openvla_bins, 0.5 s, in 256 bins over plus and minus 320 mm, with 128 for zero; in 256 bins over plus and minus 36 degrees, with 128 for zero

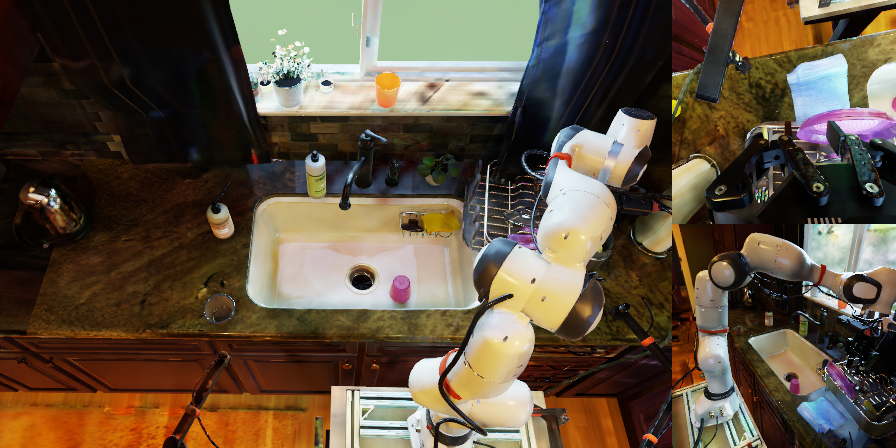R 651 19 1310, 4 73 68, -98 -10 17, 44. Camera 1423, 0 -52 -86

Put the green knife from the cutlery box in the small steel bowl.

146 133 152 123 130 129 127
